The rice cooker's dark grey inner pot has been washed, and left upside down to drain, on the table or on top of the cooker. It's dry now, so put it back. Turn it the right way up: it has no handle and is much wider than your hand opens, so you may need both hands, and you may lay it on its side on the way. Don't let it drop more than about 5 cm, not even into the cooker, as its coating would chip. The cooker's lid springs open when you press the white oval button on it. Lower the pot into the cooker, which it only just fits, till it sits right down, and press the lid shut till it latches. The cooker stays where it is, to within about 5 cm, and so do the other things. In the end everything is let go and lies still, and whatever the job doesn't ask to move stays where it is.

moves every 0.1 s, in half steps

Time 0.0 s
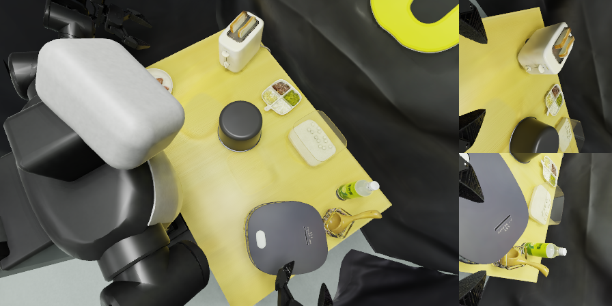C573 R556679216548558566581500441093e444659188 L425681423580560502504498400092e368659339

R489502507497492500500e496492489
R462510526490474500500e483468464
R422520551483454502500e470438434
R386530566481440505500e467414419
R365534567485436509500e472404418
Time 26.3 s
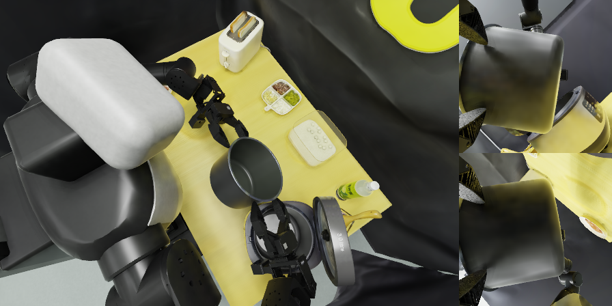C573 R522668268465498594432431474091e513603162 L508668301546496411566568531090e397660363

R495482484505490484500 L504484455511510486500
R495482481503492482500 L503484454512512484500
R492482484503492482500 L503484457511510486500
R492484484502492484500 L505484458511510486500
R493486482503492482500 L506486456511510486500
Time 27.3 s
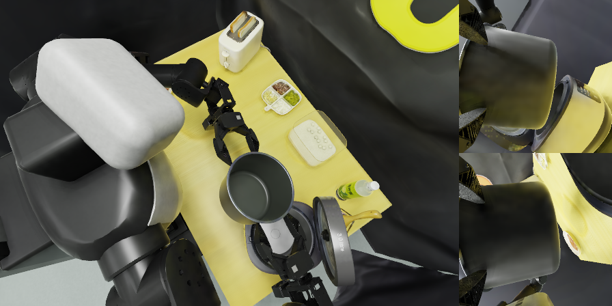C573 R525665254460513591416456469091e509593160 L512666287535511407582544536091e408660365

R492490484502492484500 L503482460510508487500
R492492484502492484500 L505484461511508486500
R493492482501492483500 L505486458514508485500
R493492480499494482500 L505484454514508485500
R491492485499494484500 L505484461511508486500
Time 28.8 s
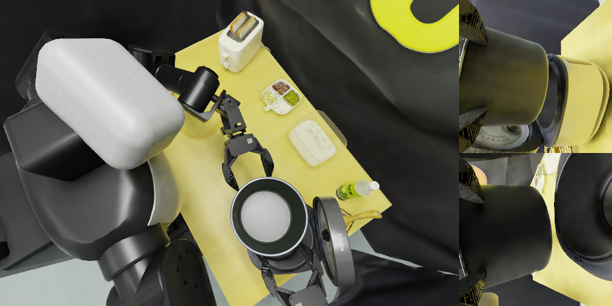C573 R531666235469539586406497467091e502581158 L519668269532539414593504537091e427656366

R497500485502496491500 L509486456503504490500
R497500485501498493500 L507488455503504492500
R497502485501498493500 L507490455503506492500
R501500486502498491500 L511486456505506491500
R500500487502496491500 L510488455505504491500
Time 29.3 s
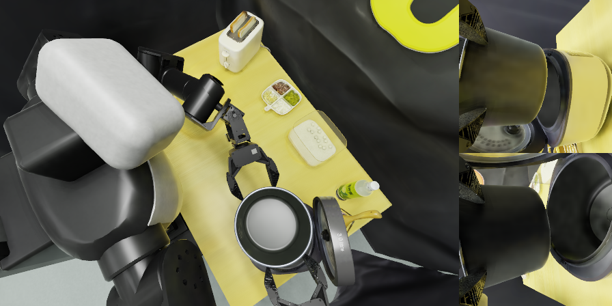C573 R534667228473544586405504469091e501580158 L522669262533543416593497536091e434656363

R497500488503496492500 L509486456503504490500
R496502492503496492500 L506488459502504491500
R496504495502498494500 L505490464502504491500
R497504498501498496500 L506490466502504491500
R496502499502496497500 L506488466501504493500
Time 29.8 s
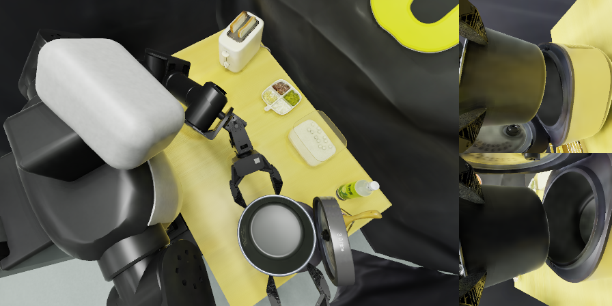C573 R536669222477547585405509469091e501581157 L524671257535546419593491535091e439655361

R497500500504496495500 L506486466501504493500
R495502504504496495500 L503486470501504493500
R494502505 L502488471499504494500
R492500507504496498500 L502486471499504494500
R492500507504498498500 L501486473499504494500
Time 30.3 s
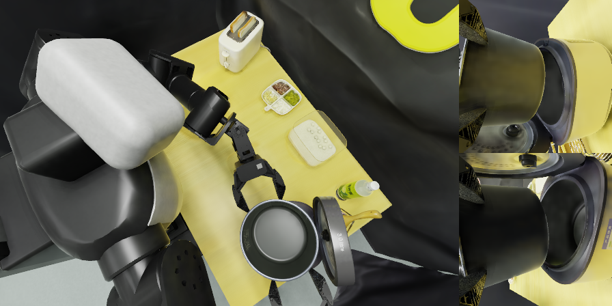C573 R538670219480549585405513470091e501582157 L526672254535548420593488534090e442655359

R491500508504496498500 L501484473499504494500
R493498509504496498500 L501484473499504494500
R493498509 L501482476499504494500
R493498509504496498500 L500484474496504495500
R493498509 L500484474496504495500
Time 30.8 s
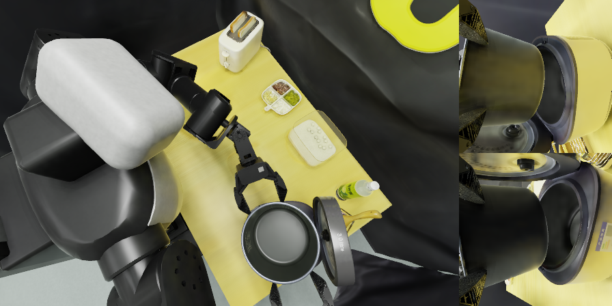C573 R539671218481550585406515470090e501582157 L527673253536550421593486533090e444654359

R493498509504496498500 L500484474498504496500e517490501
R493500509 L500484474499504494500e519488502
R491498511504496498500 L501484476498504493500
R491500511 L500484474496504495500
R493498509504496498500 L501480473496504495500
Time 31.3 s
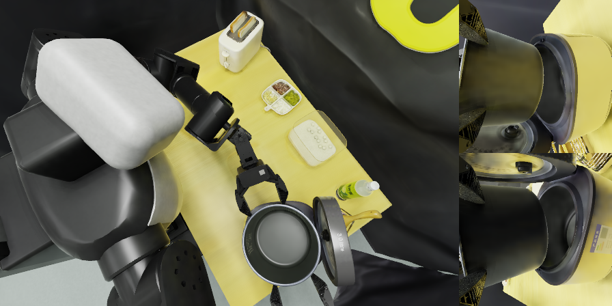C573 R539672216483551584406517471090e501582157 L528674251536551422593484533090e446653359

R493498509 L501480473498504493500
R491498511 L498482476498504496500
R489498514 L497482478498504496500
R489496517504496501500 L496480479495504496500
R488496519504496501500 L495480481495504496500
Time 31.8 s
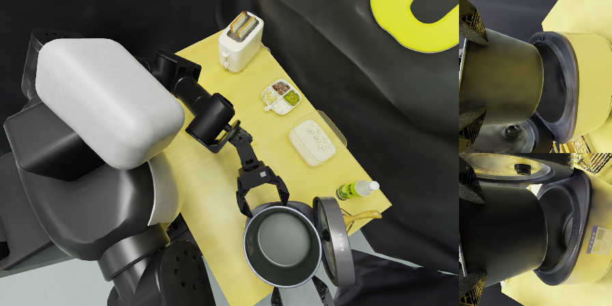C573 R540672215484552584406517471090e501583157 L529674251536551422593483532090e447652358

R488496519504496501500 L495480481495504496500e506494502
R488494519506496499500 L495480481495504496500
R488494519506496499500 L496480482495504496500
R488492519506496502500 L495480481495502496500
R488492519506494502500 L495480481495502496500
